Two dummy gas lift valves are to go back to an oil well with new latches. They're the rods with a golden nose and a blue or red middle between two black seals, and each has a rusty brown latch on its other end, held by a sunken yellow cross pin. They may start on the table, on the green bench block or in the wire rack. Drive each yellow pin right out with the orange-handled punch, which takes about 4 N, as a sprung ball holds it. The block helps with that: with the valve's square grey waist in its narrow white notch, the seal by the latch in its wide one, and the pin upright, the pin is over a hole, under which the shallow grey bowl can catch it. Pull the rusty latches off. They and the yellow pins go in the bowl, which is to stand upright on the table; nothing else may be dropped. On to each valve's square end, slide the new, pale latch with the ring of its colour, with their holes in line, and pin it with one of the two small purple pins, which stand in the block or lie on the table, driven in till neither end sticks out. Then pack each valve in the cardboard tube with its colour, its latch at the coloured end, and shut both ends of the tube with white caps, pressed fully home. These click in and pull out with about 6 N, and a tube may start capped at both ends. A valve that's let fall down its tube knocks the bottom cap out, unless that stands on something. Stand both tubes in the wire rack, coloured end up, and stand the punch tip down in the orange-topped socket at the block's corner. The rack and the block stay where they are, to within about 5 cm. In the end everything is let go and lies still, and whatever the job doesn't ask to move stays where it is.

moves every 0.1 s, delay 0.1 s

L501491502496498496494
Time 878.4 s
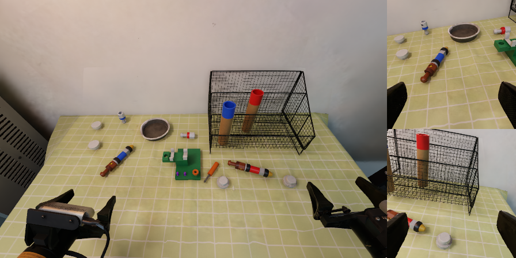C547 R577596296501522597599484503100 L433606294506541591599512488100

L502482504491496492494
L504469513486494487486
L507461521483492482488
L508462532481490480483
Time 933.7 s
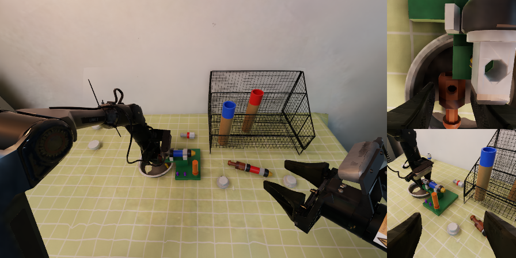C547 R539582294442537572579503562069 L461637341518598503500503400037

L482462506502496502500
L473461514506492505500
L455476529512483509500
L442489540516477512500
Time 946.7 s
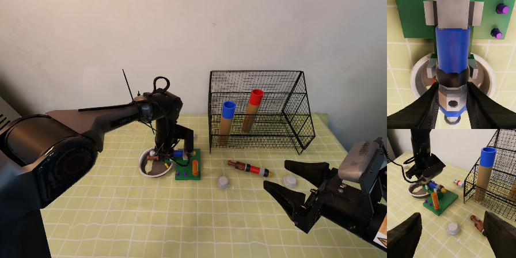C547 R539582294442537572579503562069 L469624336480598502498502400027

hold
hold
hold
hold
L501499499500500499514
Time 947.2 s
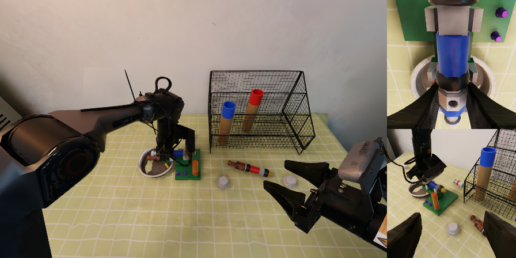C547 R539582294442537572579503562069 L470624336480598502498502400027

L501499499500500500513
L503487500503501497507
L506474501506502495500
L514466493507502488495
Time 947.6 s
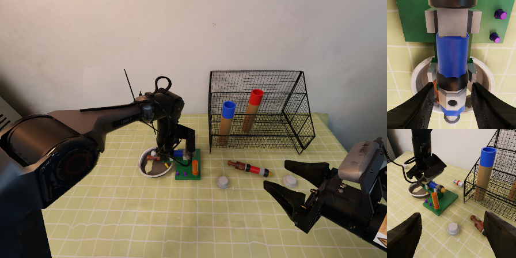C547 R539582294442537572579503562069 L471623336481598503499503400039

L522464484506502482495
L532480474503504476495
L540495468501505472495
L532514474498504479495
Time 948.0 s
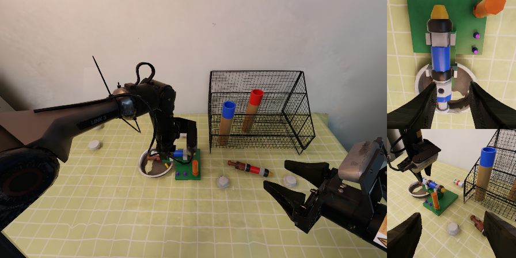C547 R539582294442537572579503562069 L478613330501600507499507400033

L521525482496501486495
L510525491497500493495
L504521495497500497500
L501514498
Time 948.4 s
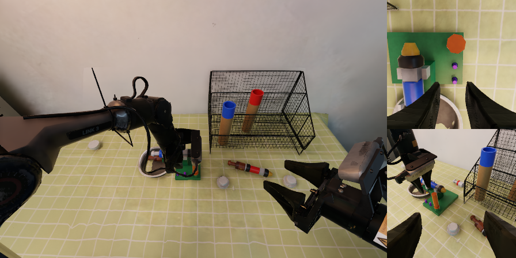C547 R539582294442537572579503562069 L485619323517599503498503400026

L499509500
L498506501
L498505501
L498505500
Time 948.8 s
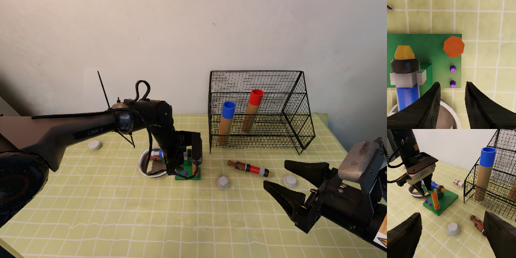C547 R539582294442537572579503562069 L485621323517599501498502400026

L498505500
L498504500
L499502500
hold
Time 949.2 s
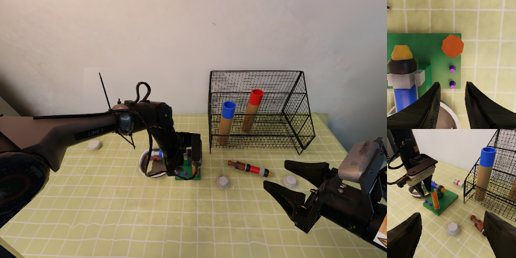C547 R539582294442537572579503562069 L485622323517599501497502400026

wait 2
L503512500501500501500
L506524500
L507531500
L508531499
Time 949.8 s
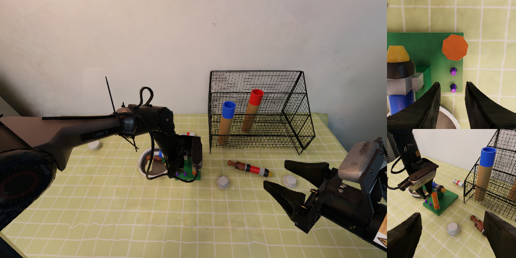C547 R539582294442537572579503562069 L485627323517599502498502400026

L507524500
L506517500
L505509500501501500490
L504504500501501500490
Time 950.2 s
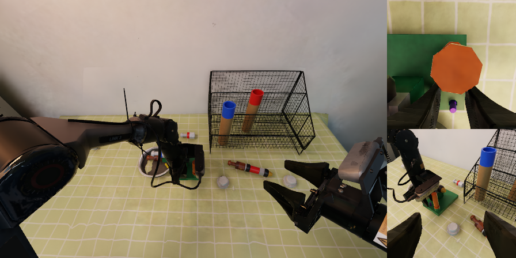C547 R539582294442537572579503562069 L487635323516599502498502400023

L503501499500501500495
L502500499
L502499499
L502499499
L502499499500500500484
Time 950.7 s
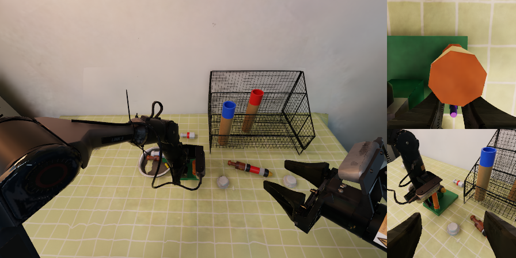C547 R539582294442537572579503562069 L487636323516599502498503400016

L502499499500500500484
L501499500501500500494
L500499500501500500494
L500499500500500500494
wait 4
L498485499
L495471497
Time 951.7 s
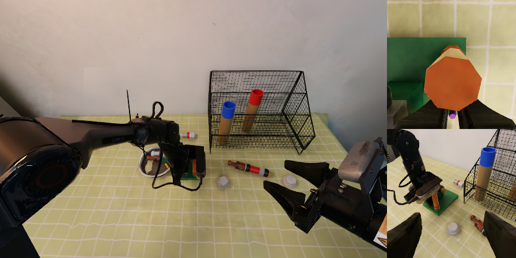C547 R539582294442537572579503562069 L488635323516599502497503400007

L487451489502495500494
L478439481504490499494
L474443505503477499494
L473453530501466498494
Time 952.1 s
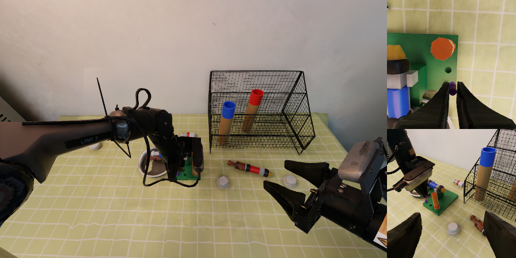C547 R539582294442537572579503562069 L485620320518598507504506400007

L470471544497464499494
L467482544496467499494
L469497530494477499494
L472504519494483500494
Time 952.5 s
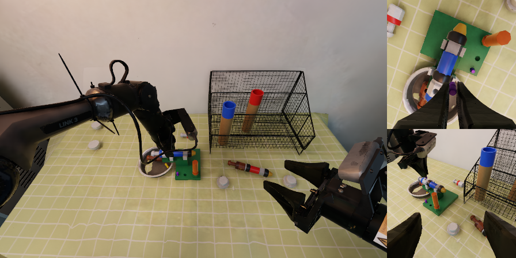C547 R539582294442537572579503562069 L477610333516598512539505408007

L482512510496491500494
L491517506498495500494
L496514503
L498509501
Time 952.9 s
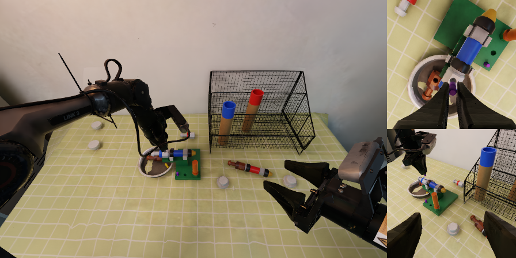C547 R539582294442537572579503562069 L471613336514598510548502413007

L498505501
L498503501
L498503501
L498503501
L499502501
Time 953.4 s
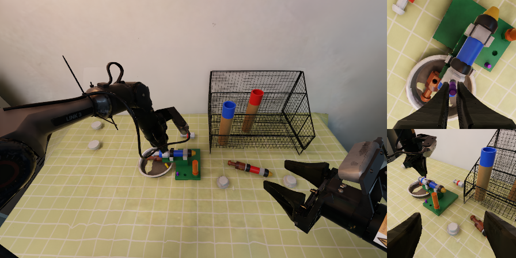C547 R539582294442537572579503562069 L471614336514598510549502413007

L499502501
hold
hold
hold
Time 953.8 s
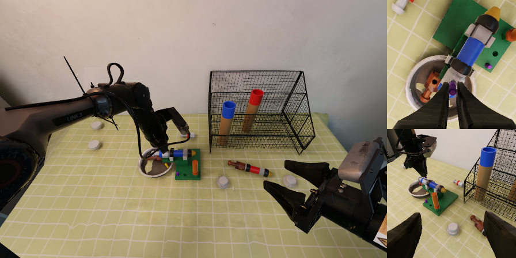C547 R539582294442537572579503562069 L471615336515598510549501413007

hold
hold
L500502499
L500504498499500501494
L500503498
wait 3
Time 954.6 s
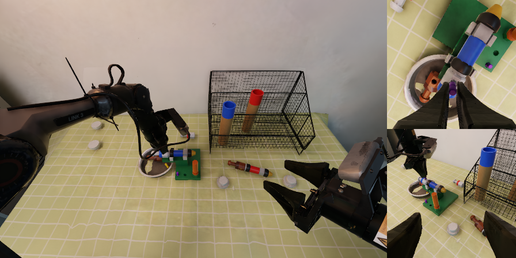C547 R539582294442537572579503562069 L471615336514599509550501413007

L499503499
L499506499
L500508500
L500508501
L500505500
L500503500
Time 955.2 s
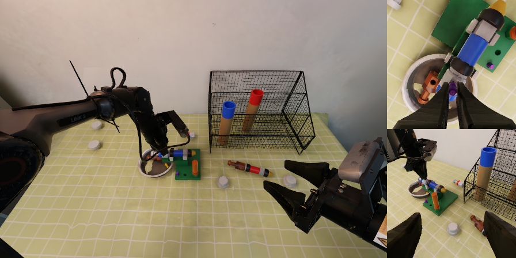C547 R539582294442537572579503562069 L471618336514599509550501413007

hold
hold
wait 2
L501500500500501500516
L501500500500501500516
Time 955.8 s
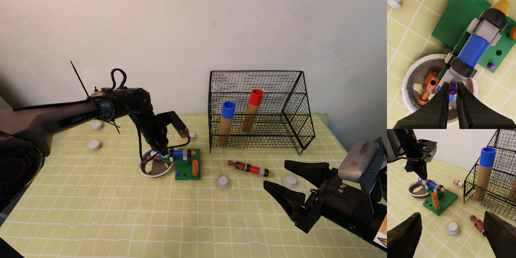C547 R539582294442537572579503562069 L471618336514599509550501413009

L500493499500501500515
L499486499500501501505
L498485501500500500500
L498485505
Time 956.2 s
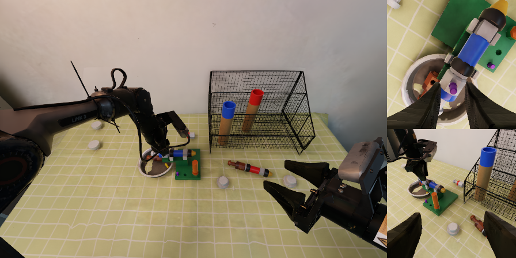C547 R539582294442537572579503562069 L471618336514599508549500413025

L496490511502500498500
L495494516503501497500
L496497512503501498500
L499498507
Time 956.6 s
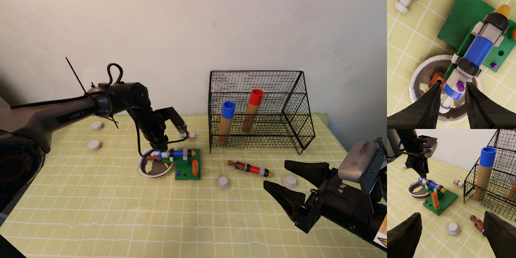C547 R539582294442537572579503562069 L470616338515598509549501413025

L500496504
L501496504
L501496503
L501496503
L501497503
L501497502
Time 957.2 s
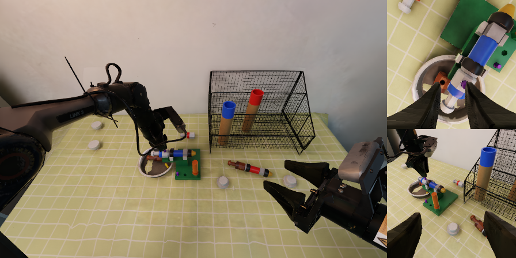C547 R539582294442537572579503562069 L469616339515598510549501413025

L501498501
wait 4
L501503499
L502507498
L501509499
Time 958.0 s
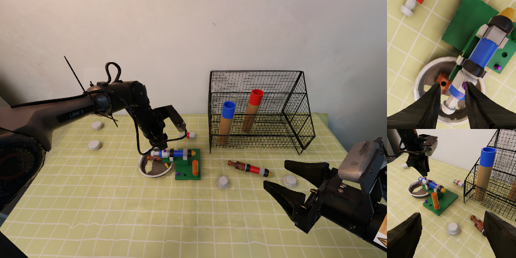C547 R539582294442537572579503562069 L470615340516598511549502413025

L500512498
L499512498499500499500
L498512498500500498500
L498510498502500494500
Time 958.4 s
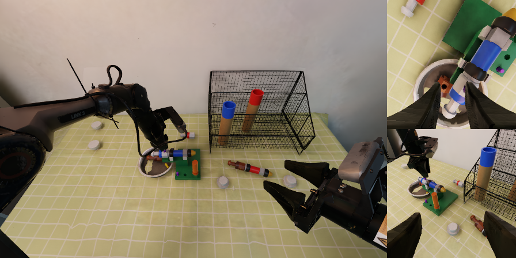C547 R539582294442537572579503562069 L470617340517598512549502413025

L497510497504500491500
L498510496505501490500
L498507496505501491500
L499503497504501494500
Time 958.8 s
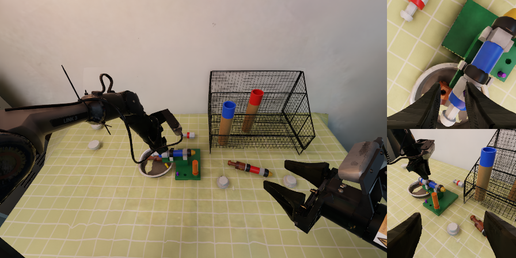C547 R539582294442537572579503562069 L470619340527595516549501413025

L499502497502500497500
L499502497
L499502496
L499502496
